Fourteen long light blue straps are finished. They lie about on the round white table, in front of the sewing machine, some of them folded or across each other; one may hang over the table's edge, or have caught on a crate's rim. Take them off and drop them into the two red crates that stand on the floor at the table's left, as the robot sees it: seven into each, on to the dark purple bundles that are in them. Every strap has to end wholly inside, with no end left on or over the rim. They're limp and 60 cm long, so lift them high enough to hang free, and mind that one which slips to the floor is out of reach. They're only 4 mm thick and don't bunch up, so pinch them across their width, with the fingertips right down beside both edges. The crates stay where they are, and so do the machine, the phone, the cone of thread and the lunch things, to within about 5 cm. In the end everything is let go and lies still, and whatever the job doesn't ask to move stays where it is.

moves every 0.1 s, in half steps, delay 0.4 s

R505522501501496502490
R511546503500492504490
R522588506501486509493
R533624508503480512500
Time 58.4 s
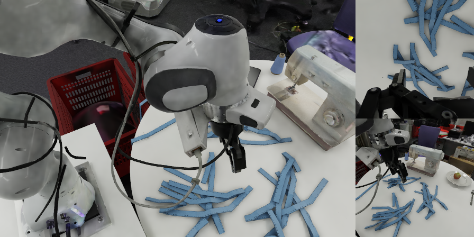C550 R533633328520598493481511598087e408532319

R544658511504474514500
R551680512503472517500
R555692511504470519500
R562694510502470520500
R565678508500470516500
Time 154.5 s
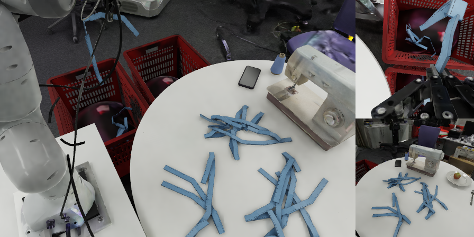C550 R433625472479598496438490578004e433540357

R430682551500492507496
R431682548500492507496
R434670546501492506496
R440654547501492506496
R452624545503494505496
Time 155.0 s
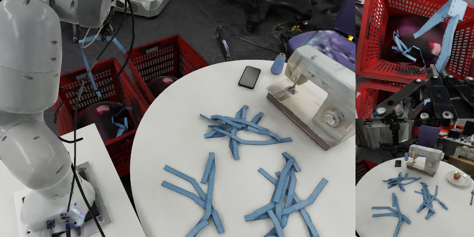C550 R417655482472596493432485572004e441552373

R464602545502494503496
R477574539504496502496
R485554537
R491536531504498500530
R495526526503498498530
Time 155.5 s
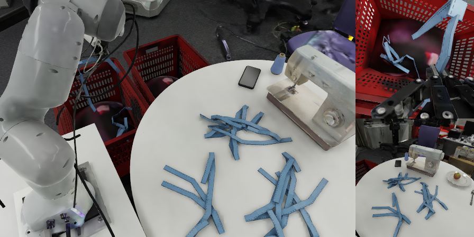C550 R405684485468594490429482568004e443566387

R498518524503498498529
R499514522502498496520
R501514521502500496511
R501514518
R502516515
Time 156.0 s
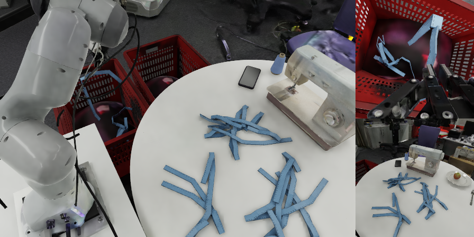C550 R402692488466593490428480567018e444573391

R501514513
R499510510
R500506507
R500500504
hold
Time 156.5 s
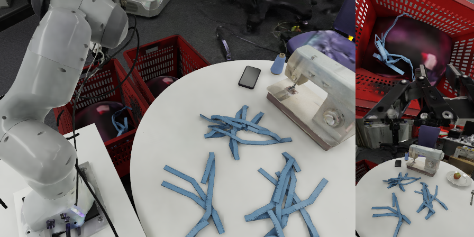C550 R402692489466594491427481566034e443574392

hold
hold
hold
hold
hold
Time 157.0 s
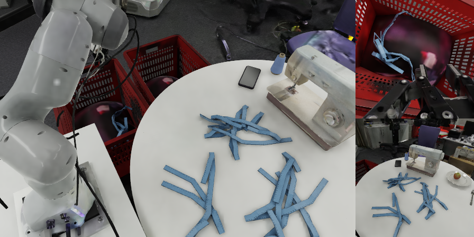C550 R402694491467594491427481566034e443575393

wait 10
R517496481499496498524
R533492465501494497524
R566488435502490496521
R595482409504488495512
R622476384506484494500
R634472365508482493500
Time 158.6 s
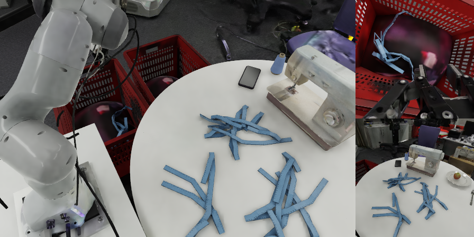C550 R402694490467594491427481566041e444574392

R635468355508480493500
R632466350507478491500
R629464349508478490500
R625464354509478492500
R624464355509478492500
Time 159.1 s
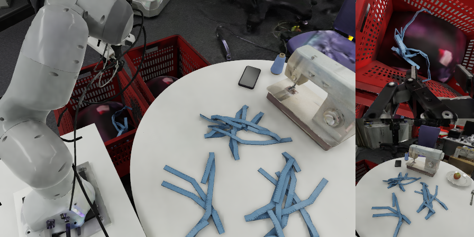C550 R421692475472595490423483561058e449564381

R623464358509478492500
R622466361509480492500
R621466366510480494500
R622470368510478494500
R621474371509478492500
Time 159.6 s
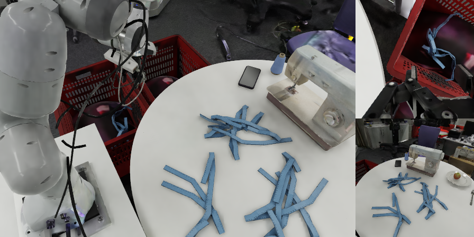C550 R449687448479597490415487551058e451550363

R625480373509478492500
R626486375511478491500
R627492376512478493500
R628498378512478493500
R627506381512478493500
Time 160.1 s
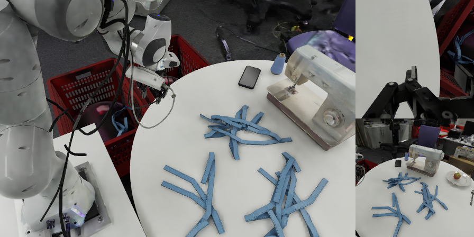C550 R475684422486599491409491541058e446541348

R628512383509478492500
R631522383508476490500
R633532387508476490500
R622544400509476492500
R614554414509478495500
